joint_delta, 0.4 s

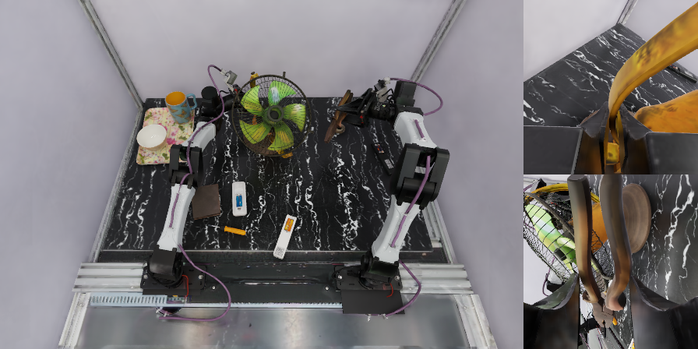R joints -12 121 99 -21 -58 37, 513 -256 198, 56 74 -36, 0 -43 -90, 49. L joints -9 167 142 32 56 -33, 646 46 124, 41 -91 8, -83 -33 44, 9. Camera -176 9 951, 51 2 -86, 1 -100 -2

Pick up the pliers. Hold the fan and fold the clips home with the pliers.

R500500502500500500457 L497496482535552459491
